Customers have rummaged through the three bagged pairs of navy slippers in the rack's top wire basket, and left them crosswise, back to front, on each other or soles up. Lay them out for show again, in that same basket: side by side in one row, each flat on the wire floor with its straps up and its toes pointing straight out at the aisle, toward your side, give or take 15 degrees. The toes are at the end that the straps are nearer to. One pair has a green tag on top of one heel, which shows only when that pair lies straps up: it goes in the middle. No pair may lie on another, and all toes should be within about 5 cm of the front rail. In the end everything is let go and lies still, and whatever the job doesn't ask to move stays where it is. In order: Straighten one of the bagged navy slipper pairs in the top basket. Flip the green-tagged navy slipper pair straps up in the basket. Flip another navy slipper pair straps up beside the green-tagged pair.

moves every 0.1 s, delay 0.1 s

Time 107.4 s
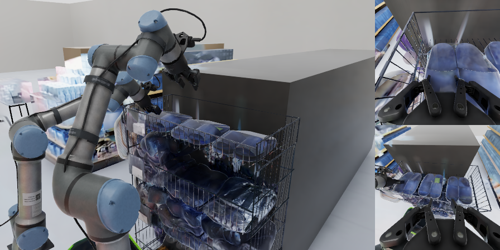C518 R500544504536570562586502449052 L456605613544573551575501434059

R502502500 L500503501
R502501499499500498500 L500502501499499500490
R501501500 L500501501
hold
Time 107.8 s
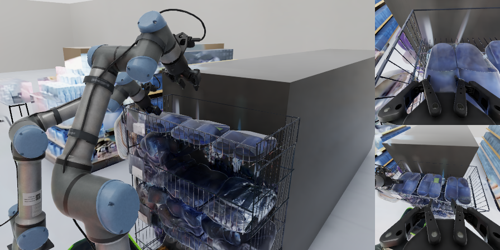C518 R500545503537569562586500449052 L456606613544574551575500434059

R500502501 L501501501
L501501501
L501501501
hold
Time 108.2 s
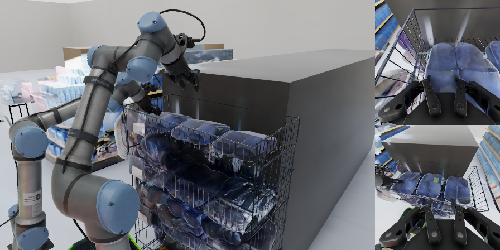C518 R500545503537570561586499449052 L456606613544574551576500434059

hold
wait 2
L500500500500500500522
L500500500500500500522
L500500500500500500522
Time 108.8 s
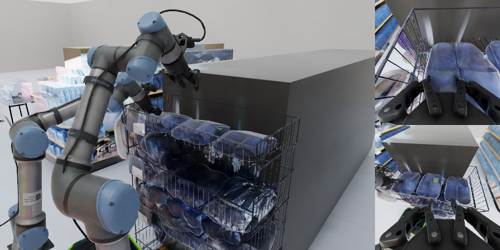C518 R500545503537570561586499449052 L456606613544574551576500434062

L500500500500500500515
hold
hold
hold
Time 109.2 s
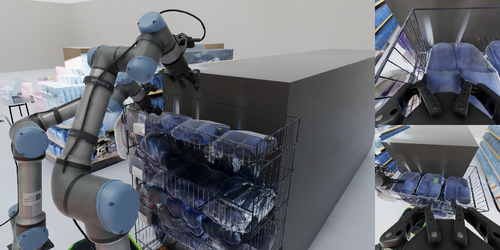C518 R500545503537570561586499449052 L456606613544574551576500435080

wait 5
L497478494503498504500
L494455489506496507500
L497436488510494512500
L502437493511492514500
L494449486507496507500
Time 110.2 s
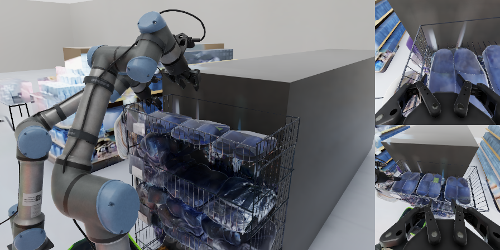C518 R500545503537570561586499449052 L455590610533574559578513439080

L482463477501500499500
L478481478498503495500
L484485484498502496500
L489493490499502497500
